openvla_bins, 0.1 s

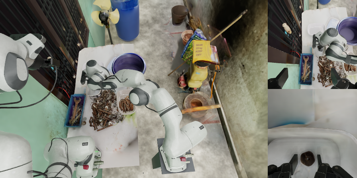R -353 -17 1359, -18 46 87, 1 -88 47, 44. L -413 -109 738, -1 4 100, 100 -4 1, 88. Camera 1197, -2 -49 -87

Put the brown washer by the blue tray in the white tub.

128 127 127 128 128 128 126 128 128 128 128 128 128 255
